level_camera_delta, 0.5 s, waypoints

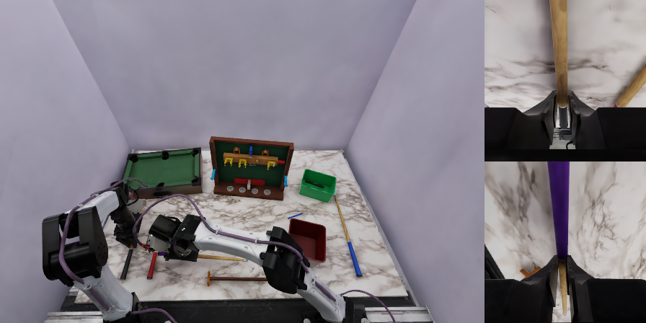R -169 777 286, -29 95 14, 6 -13 99, 13. L -406 822 346, -1 100 -2, 100 1 5, 13. Camera 840, 1 73 68, 100 -1 0

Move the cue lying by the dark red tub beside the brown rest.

R502534496500499495487 L499500500500500500487
